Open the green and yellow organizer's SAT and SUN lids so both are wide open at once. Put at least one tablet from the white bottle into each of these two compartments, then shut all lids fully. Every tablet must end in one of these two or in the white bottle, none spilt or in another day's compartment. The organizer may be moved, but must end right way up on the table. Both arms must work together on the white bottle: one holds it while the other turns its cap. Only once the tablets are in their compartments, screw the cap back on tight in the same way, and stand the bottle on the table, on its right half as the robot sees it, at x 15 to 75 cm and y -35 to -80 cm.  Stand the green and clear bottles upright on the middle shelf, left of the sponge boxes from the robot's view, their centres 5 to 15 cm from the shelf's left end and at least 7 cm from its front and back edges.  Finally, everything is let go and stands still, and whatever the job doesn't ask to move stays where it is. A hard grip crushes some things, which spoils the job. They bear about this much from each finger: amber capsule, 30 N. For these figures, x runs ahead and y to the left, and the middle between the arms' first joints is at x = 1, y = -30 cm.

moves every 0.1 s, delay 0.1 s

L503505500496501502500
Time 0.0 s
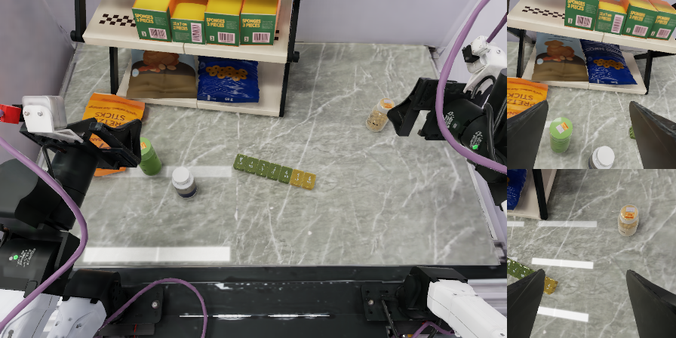C563 R575622347481546587597520511087 L440614335515498599596478485087

L505510500491502504500
L508517500485504507500
L511518500481506509500
L513515499481507510500
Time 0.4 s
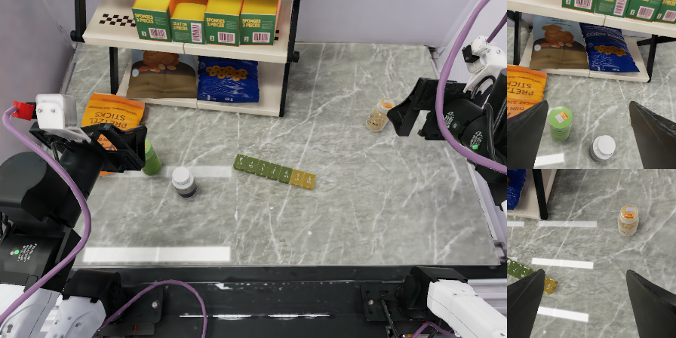C563 R575622347481546587597520511087 L442620335517513598597480485087

L513516498480507511500
L513519496479507512479
L512519496479507512479
L510518496479506513485
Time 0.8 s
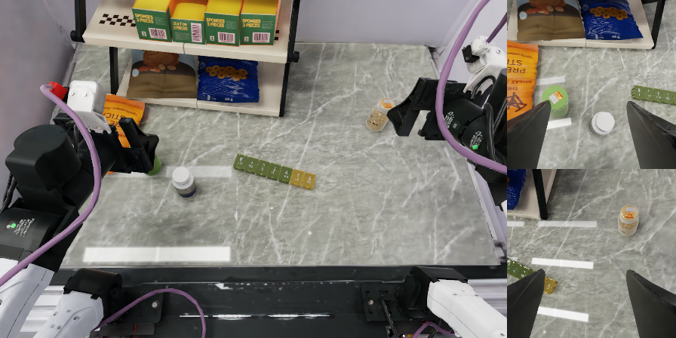C563 R575622347481546587597520511087 L447628335523536590597485481067

L509518496479506512500
L509517496480506512500
L509517496480507512500
L509517496480507512500
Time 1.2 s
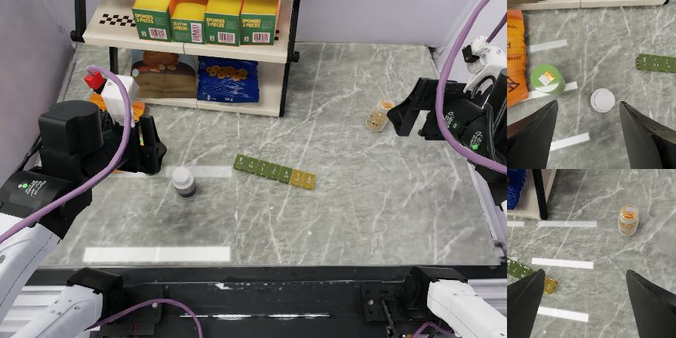C563 R575622347481546587597520511087 L451637335523560576597491478067

L510515496480507512500
L510515497480507512500
L510516496480507512500
L509516496480507512500
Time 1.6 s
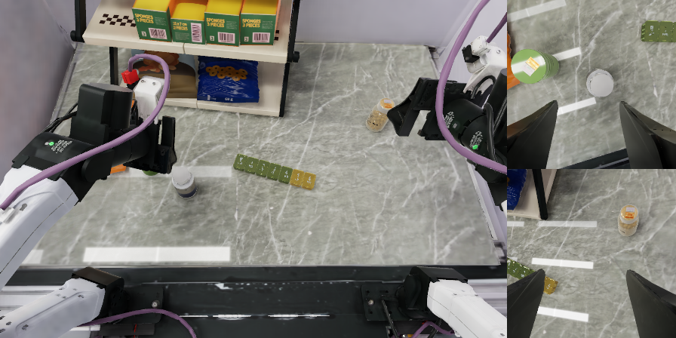C563 R575622347481546587597520511087 L455645334521578559596495472067

L509516495480507512500
L509515496480508512500
L508514495481507511500
L505508495486506509500
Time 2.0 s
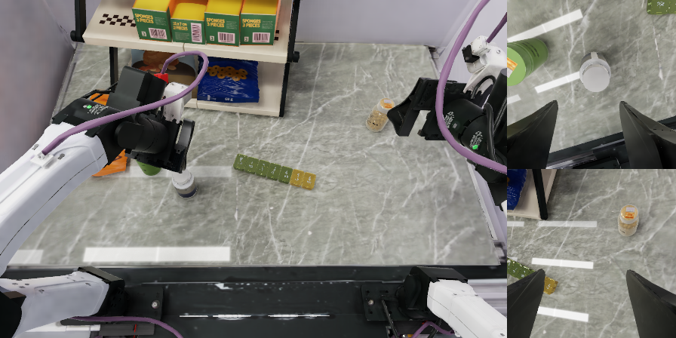C563 R575622347481546587597520511087 L459653334515592536594498466067

L503505495488505508500
L503502495490505507500
L503501498491505506500
L503503497491505506500
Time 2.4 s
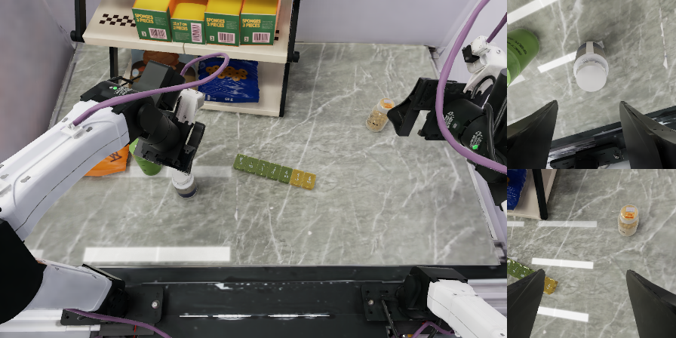C563 R575622347481546587597520511087 L460656333511596526593499464067

L502501497493504505500
L503500497493504504500
L504499497493504504500
L504499498494504504500
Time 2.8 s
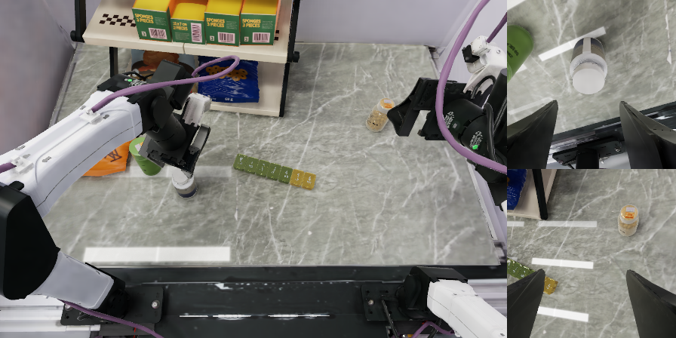C563 R575622347481546587597520511087 L460658333508598519592500462067

L503497498495504503500
L502495497497503502500
L501493498499503502500
L501492498
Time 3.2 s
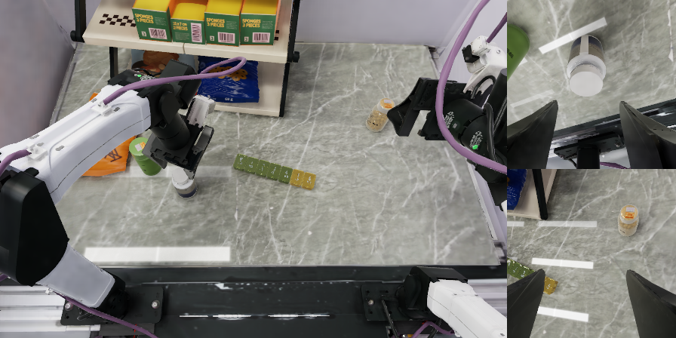C563 R575622347481546587597520511087 L461659333506599515592500461067

L501492499
L501493499
L500494500
L499497499
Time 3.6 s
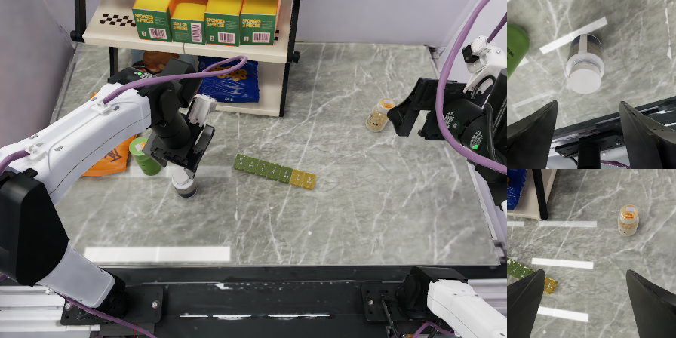C563 R575622347481546587597520511087 L461658333506599515591500459067

L498499499
hold
hold
hold
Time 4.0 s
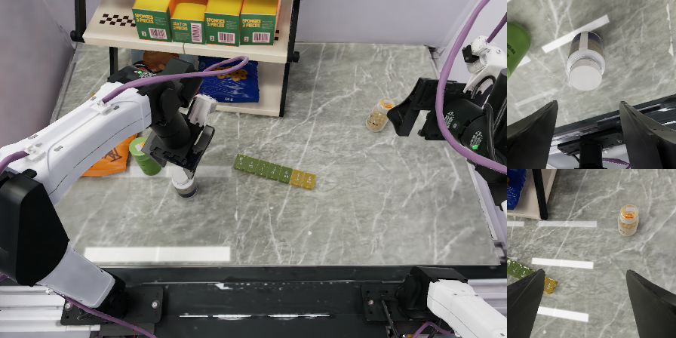C563 R575622347481546587597520511087 L461657332505599514591501458067

hold
R502507508495500499500 L499510500497500501500
R504514516490500497500 L497520500493500503500
R506522527484500496500 L496526500491500504500
R508520534482500494500 L495528500490499504500
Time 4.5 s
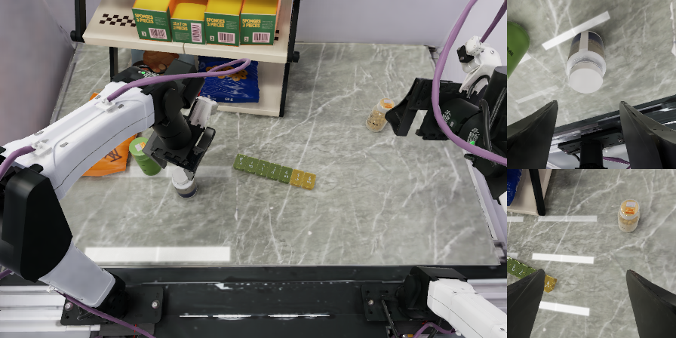C563 R576629352481557580598520508087 L461663332502600507591501458067

R508512528487500494500 L496518501494499502500
R508509526487500493500 L497514501495499502500
R509510526486500492500 L498513502496499501500
R507507525488499493500 L498512502496499501500
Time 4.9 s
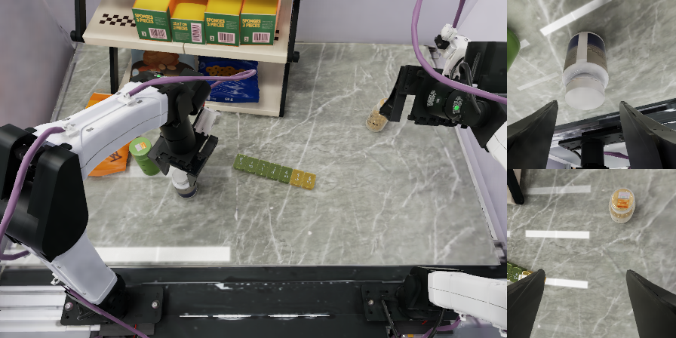C563 R579635360485569571598517504087 L460667332499600502590501457067

R507516526485499493480 L497509501497499501500
R506520523483499493480 L498504501
R504512522486498494485 L498500502
R504516524484498493500 L498500503
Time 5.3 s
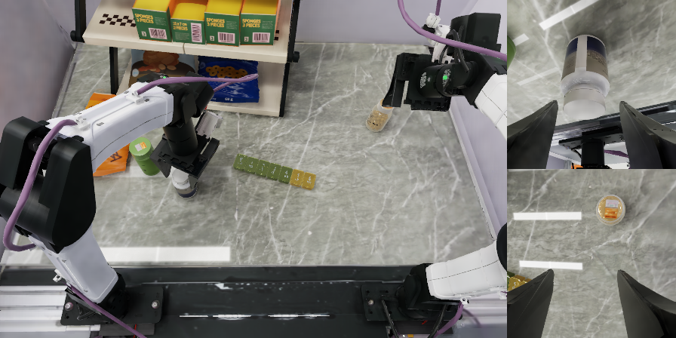C563 R581642370489580558599513501067 L460669331498600499590501457067

R504518521482498493500 L498500503
R504513520485498494500 L499500503
R504514517485498494500 L499500502
R503513509485498494500 L498500502
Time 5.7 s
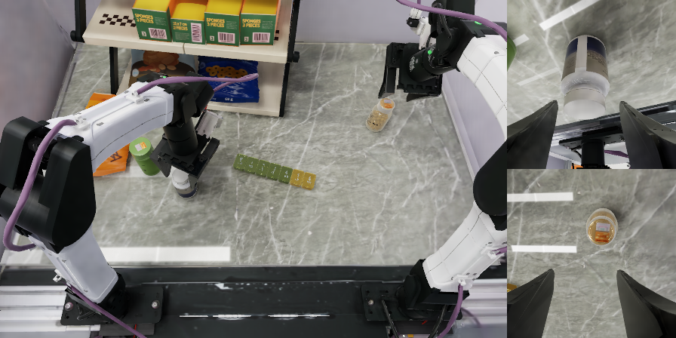C563 R584649379493590544600508499067 L460669331498600499590501457067

R502508510487498495500 L498500501
R501507508488498495500
R500507503489498496500
R500503498492498497500
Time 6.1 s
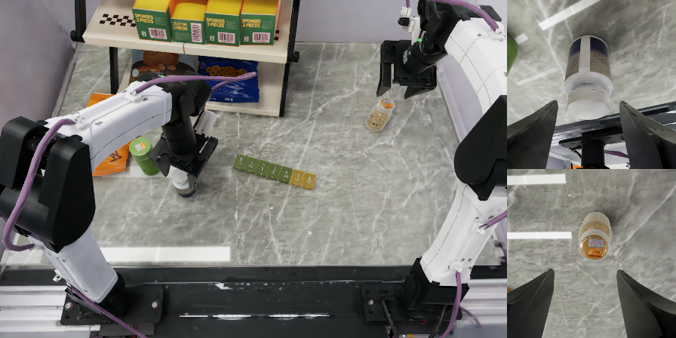C563 R585653384495593535600506498067 L460669332498600499591501458067

R499501498493498497500
R499500499494498498500
R499500504495498497500
R499503503494498497500
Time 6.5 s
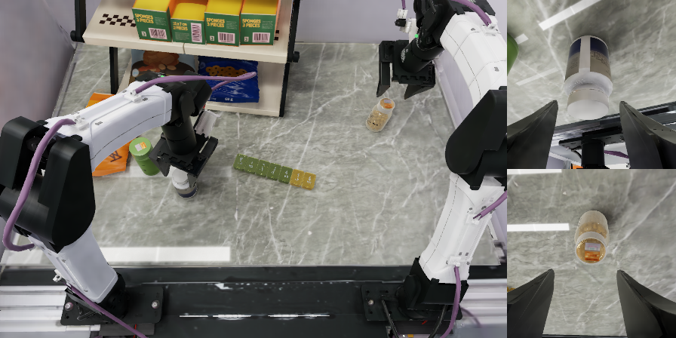C563 R585654385497595530600504498067 L460669332498600499591501458067

R499504501493498497500
R498502500494498498500
R498499498496498498500
R497497495497498499500
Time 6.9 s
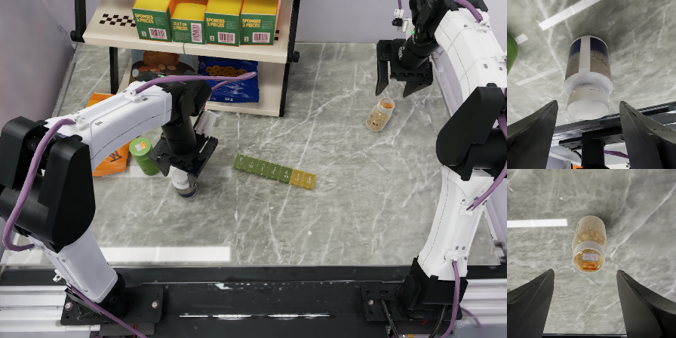C563 R586656387498596527600503498067 L460669332498600499591501458067

R497496495498498499500
R497495497
R497495498
R497496499
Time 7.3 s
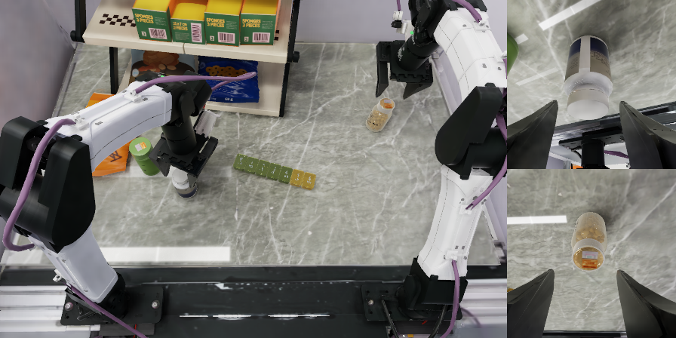C563 R586656386498597525600503498067 L460669332498600499591501458067

R498498499
hold
R500502499
hold
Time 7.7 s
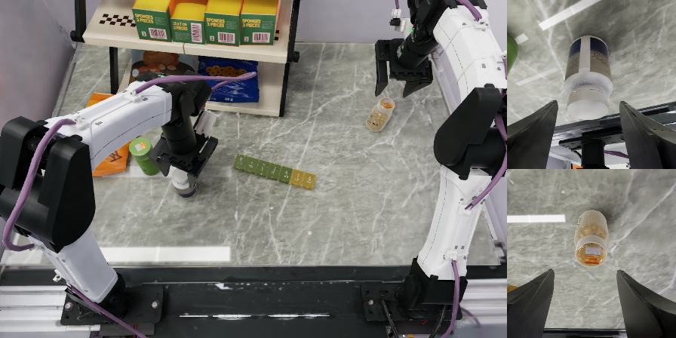C563 R585655385498597525600502500067 L460669332498600499591501458067

hold
hold
hold
hold
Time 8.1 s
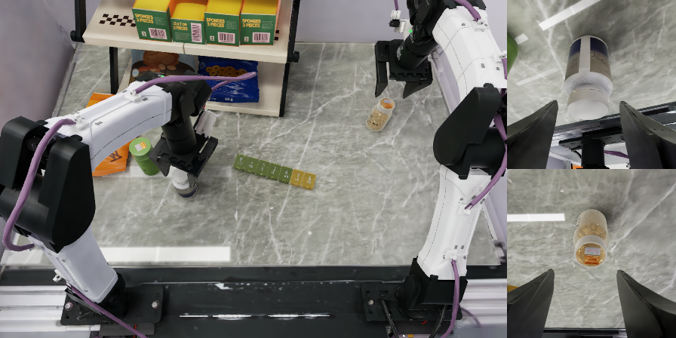C563 R585655385498597524600502500067 L460669332498600499591501458067

hold
R502510498498500500500 L500500500500500500460
R504521495496500500500 L500500500500500500460
R504529494494500500500 L500500500500500500460
R505535493493500500500 L500500500500500500463
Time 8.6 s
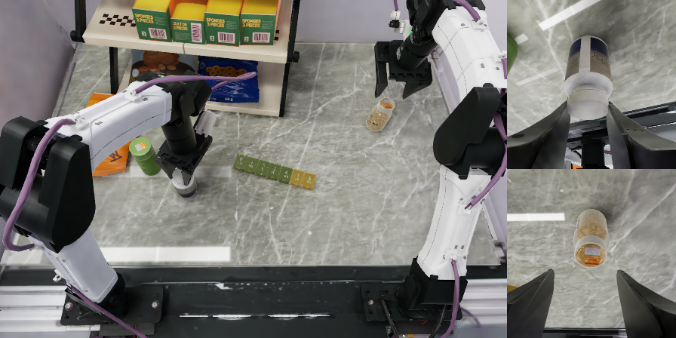C563 R585657384498597522600502500067 L460669332498600499591501458038

R505534496493501500500 L500487500500500500463
R505530498494501500500 L500475500500500500463
R504521500496501500500 L507465493502502498490
R504513500 L513459483503505497490
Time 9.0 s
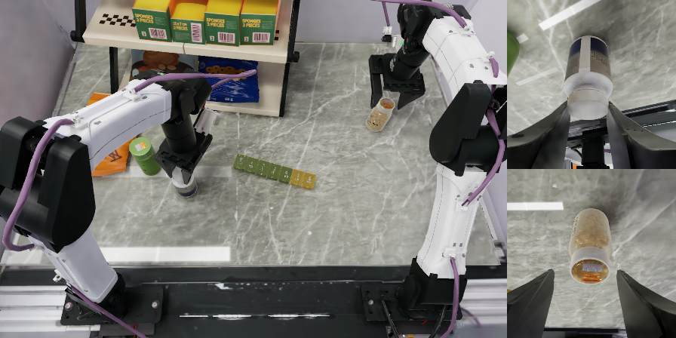C563 R585667383498599514600502500067 L460665333499600501590501457038

R504505501 L511467480502505498490
R504501501 L518477472503507497490
R505500501 L524488467504508496490
R505500501 L528495462504509495490
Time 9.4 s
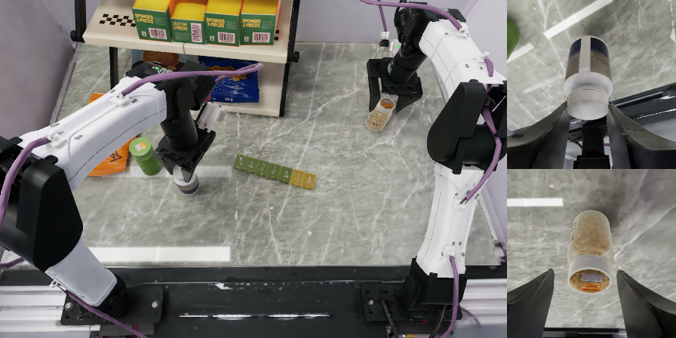C563 R585667383498599514600502500067 L465658325502600505586501449038

R504500501 L530499458505509494490
L531501461506508493490
L531503465506508493490
L523503477504504495490
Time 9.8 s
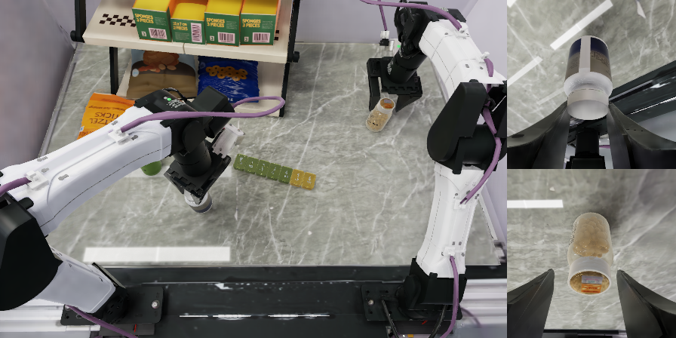C563 R585667384498599515600502500067 L473657312507599510578500438038

R501501498 L518510484501502498490
R501500498 L513517489498500501490
L511523487496500504490
R501498500 L509521488496500504490
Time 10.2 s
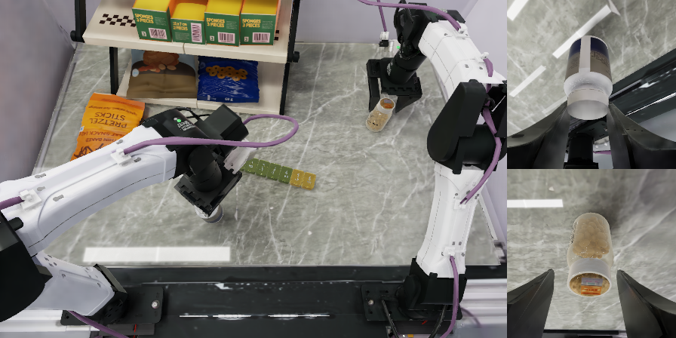C563 R585668383498599514600502500067 L477660309508599509576500435038

R501498500 L506522492495499505490
R501498500 L503519495495498505490
R500498500 L502518496495498505490
L502517496495499505490
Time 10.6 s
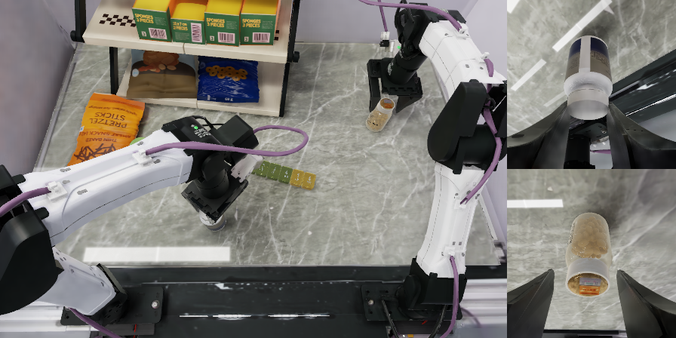C563 R585668383498599514600502500067 L478665308503600505576500436038

L502514496496499504490
L502514497496499504490
L502513497496499504490
L502511497497499503490
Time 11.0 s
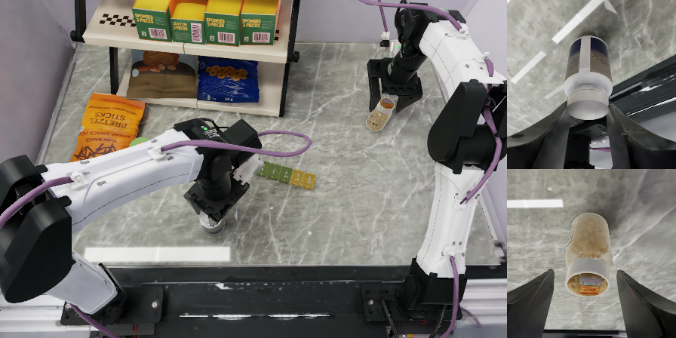C563 R585668383498599514600502500067 L477668308499600501576501436038

L503508497
L503504498
L503504498
L502504497
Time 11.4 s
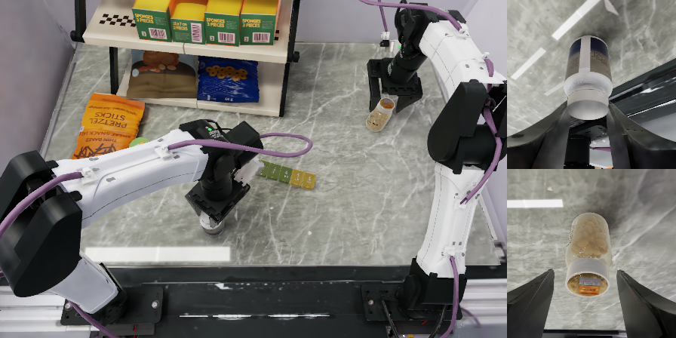C563 R585668383498599514600502500067 L477669308499600501576501436038

L502504497
L502503497
L501503498
hold
hold
